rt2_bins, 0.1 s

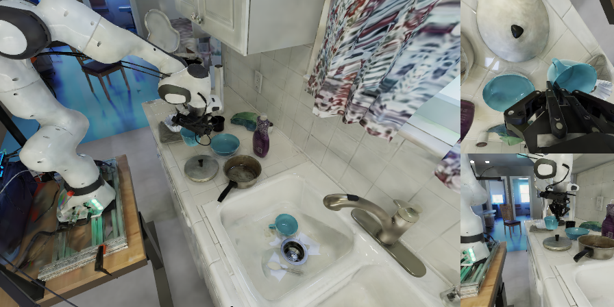R 484 22 122, 2 28 -96, -64 74 20, 4. Camera 276 -752 739, 31 66 -68, 91 -42 0

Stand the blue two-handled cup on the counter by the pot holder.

0 127 132 123 128 128 129 254
